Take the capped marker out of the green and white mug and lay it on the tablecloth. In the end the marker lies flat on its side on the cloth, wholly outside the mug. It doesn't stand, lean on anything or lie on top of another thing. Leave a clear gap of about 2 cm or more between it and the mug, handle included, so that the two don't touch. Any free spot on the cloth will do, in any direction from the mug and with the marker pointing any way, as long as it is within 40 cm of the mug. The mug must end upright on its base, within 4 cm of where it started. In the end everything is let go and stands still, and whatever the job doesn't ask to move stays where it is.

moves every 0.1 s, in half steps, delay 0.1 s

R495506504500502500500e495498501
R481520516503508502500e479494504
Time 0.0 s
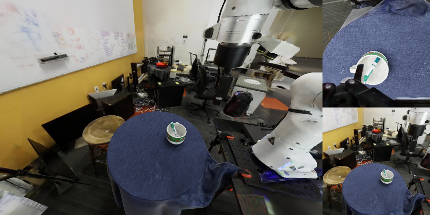C535 R551546331510599509464512407089e662456314

R460542535504516505500e455488508
R439572559508526510500e426482514
R425600581510534511500e399480521
R418626593510540511500e375480530
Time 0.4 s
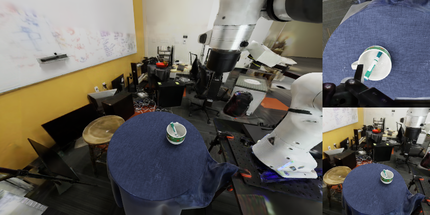C535 R544554336506599510455512412089e655455316

R418644598509544512500e356486537
R422656598508546514500e346494547
R431664591505546515500e346504554
R444664581502544515500e350516559
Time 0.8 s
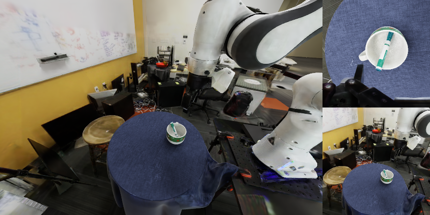C535 R533575350500599513435510424089e637454321

R457658567500540516500e361524561
R471646552498536515500e376530558
R481626540496532514500e395532554
R488598528496526511500e419530545
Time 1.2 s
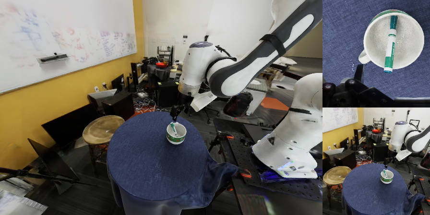C535 R529597359495599512422504438089e619456329

R490566517498518508500e445522532
R491534506499512506500e471514517
R492510502501506503500
R492498502
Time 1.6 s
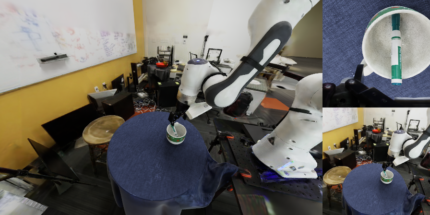C535 R528606361493599511417501444089e611459333

R492494502
R492494502
R492494502
R493494503
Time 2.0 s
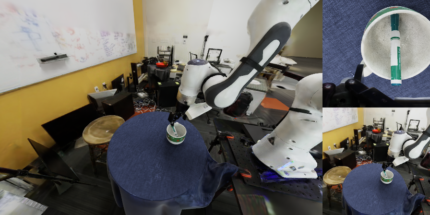C535 R528606361493599511417500444089e610460333

R496496502
R500498504
hold
hold
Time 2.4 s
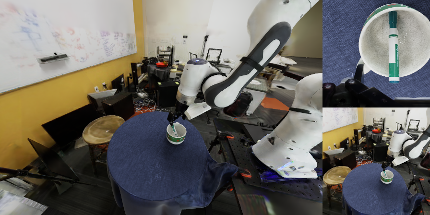C535 R527606361493599512417500445089e610460333

hold
hold
hold
R499508497500500500460
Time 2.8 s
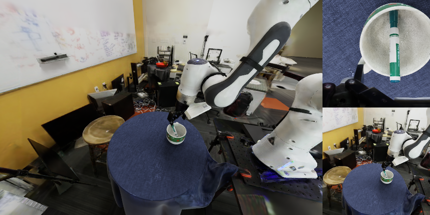C535 R527606361493599512417500445089e610460333

R498514496500502500460
R498528496500502500460
R495540497500504500467
R492556502499502502477
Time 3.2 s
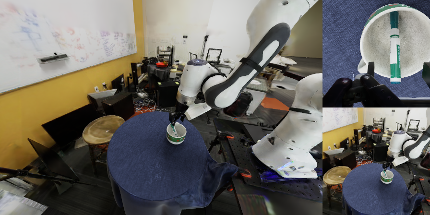C535 R528607361493599512416501445054e609460334

R490564505499502502488
R489554507
R487552506
R485546505
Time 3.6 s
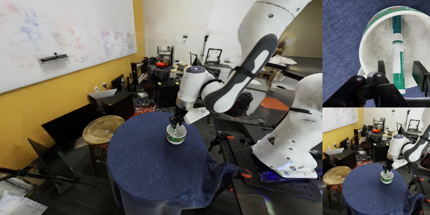C535 R528614362493599512416501446042e604463336

R486542503
R488540504
R489532503
R491530504
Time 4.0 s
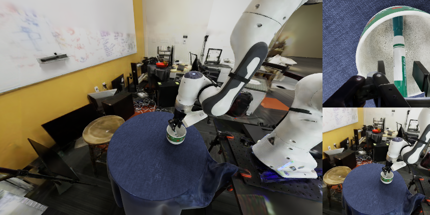C535 R527619362493599512416501446042e600466338

R491526504
R491526504
R491526504
R491522504
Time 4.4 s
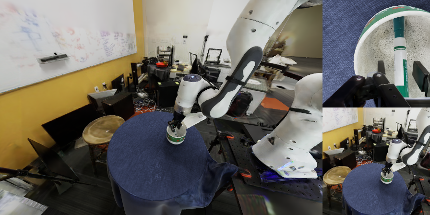C535 R527622362493599512416501446042e597467339

R493518503
R493512503
R495510501
R495508501502500501460
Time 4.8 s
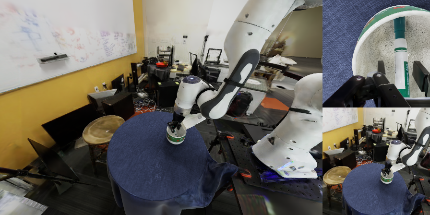C535 R526623362493599511416501446042e596468339

R495508501502500501460
R495508501500500500462
R497506501500500500473
R499504502500500500483
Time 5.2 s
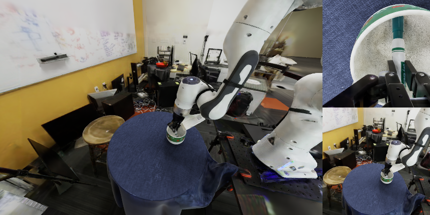C535 R526624362493599512416501446017e595469338

R500504500500500500484
R500504500500500500484
hold
hold
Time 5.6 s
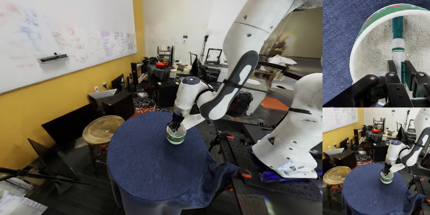C535 R526624363493599512416501446017e596468338

hold
R498474503
R497446505
R491408506497500498490
R490372508491500495490
R478368501482498487490
R467378492475496480490
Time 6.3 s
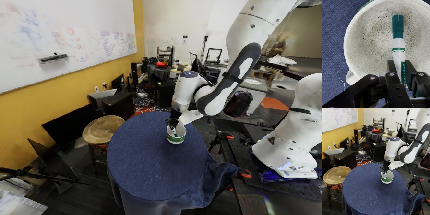C535 R521614364493599509415499448017e599466338

R451414477468494476490
R434448467462494475490
R425482462459494475490
R418508462457494474490
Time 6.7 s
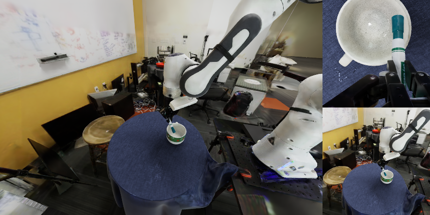C535 R513603361504600495415501448017e600466340

R417526464456494476490
R417534464456496476490
R418536465455496478490
R422536467457496479490
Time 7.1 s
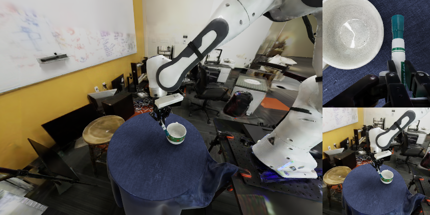C535 R503608357516596479415503448017e589477346

R426534467458496481490
R430534469458496481490
R438536472458496484490
R441536474458496484490
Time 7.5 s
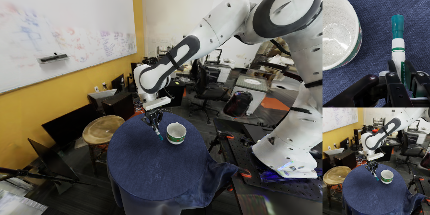C535 R495617354526590465415504447017e577493352

R449548476465498488490
R454552479471498494490
R460550481476498497490
R469526481479496499490
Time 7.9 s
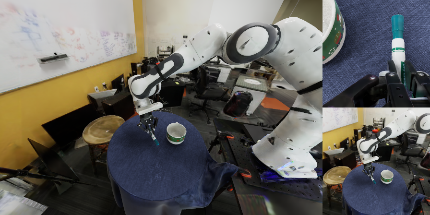C535 R490628353531584456415504447017e570510356

R475514483484496500490
R479504485487496502490
R482498487489496503490
R487496487489496503490
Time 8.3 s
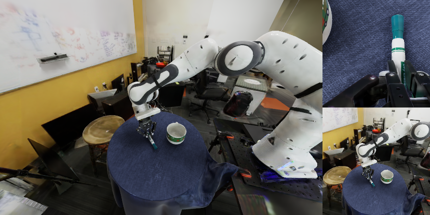C535 R488635352532583454415503448017e568519356

R490492489489496503490
R492486490489496503490
R492486490490496501490
R492490490492496502490
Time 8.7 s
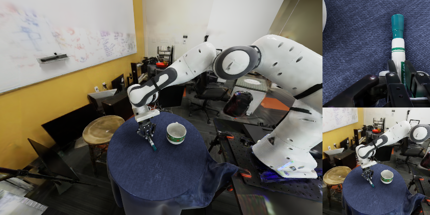C535 R488638352532582453415503448017e567521356

R492492490492496502490
R492496490491496504490
R492498490491496504490
R492498490491496504490
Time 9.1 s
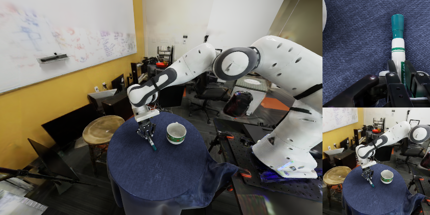C535 R488638352532582453415503447017e567522356

R492498490491496504490
R492498490492496505490
R492498490492496505490
R492498490492496505490
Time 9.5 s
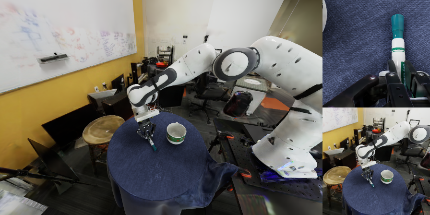C535 R488638352533582453415503447017e567523356

R492498490492496505490
R492498490492496505490
R492498490492498505490
R492498490492498505490
R492498490492498505528
R492498490492498505528
R489486496492498505540
R486472501492498505535
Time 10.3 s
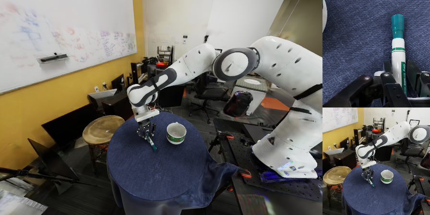C535 R488638352533582453415503447037e567523356

R475436515493498503540
R466400529493498503540
R461362542492498502532
R458340550493498500522
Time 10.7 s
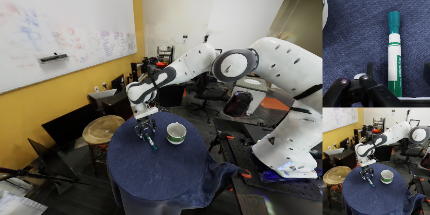C535 R484631356532582453415502447076e567524356

R471374536493498500512
R483416520493500500500
R492458505494500499500
R500480496494500499500
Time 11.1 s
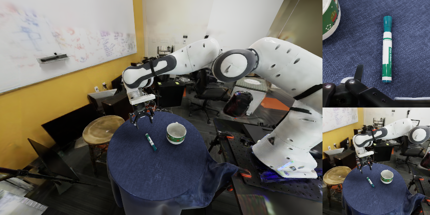C535 R480617361531582453416501446089e567524356

R501482494494500499500
R502478492
R500472493
R499476495
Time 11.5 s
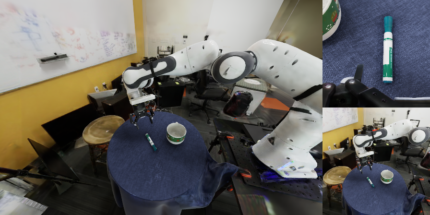C535 R481617361532581451416501446089e567525356

R499484497
R503492499
R503496499
R504498500
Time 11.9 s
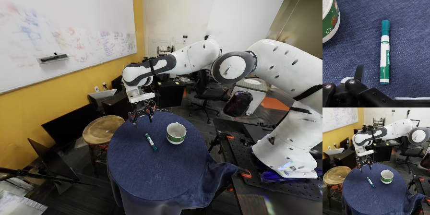C535 R480615360531581450416500446089e567525356

R504498500
R504500500
hold
hold
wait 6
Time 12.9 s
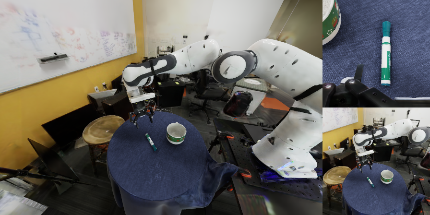C535 R481615360532581450416500446089e567525356

hold
hold
R497502501
R496502502
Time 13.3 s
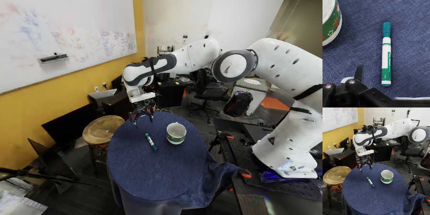C535 R481615360532581450416500446089e567524356

R496502502
R496502502
R496502502
hold
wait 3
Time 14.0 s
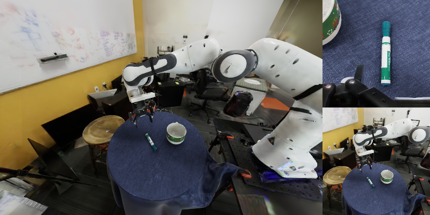C535 R481615360532581450416500446089e567524356

hold
hold
hold
hold
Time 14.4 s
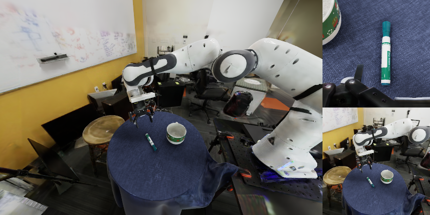C535 R481615360532581450416500446089e567524356

done
